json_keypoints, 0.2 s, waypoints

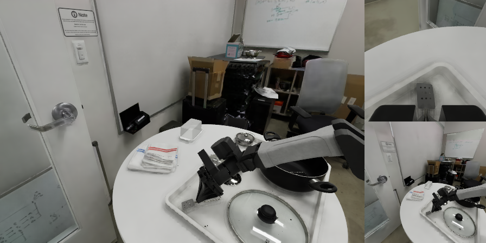R 609 223 37, 40 72 -57, 87 -49 0, 4. Camera 346 590 579, 62 -64 -46, -71 -70 1
{"arm": {"points": [560.9, 136.8, 104.6, 598.6, 229.0, 36.7, 619.6, 217.2, 36.6]}}

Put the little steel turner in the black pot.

{"arm": {"points": [573.7, 139.7, 156.4, 617.1, 234.8, 96.6, 634.7, 225.4, 97.8]}}
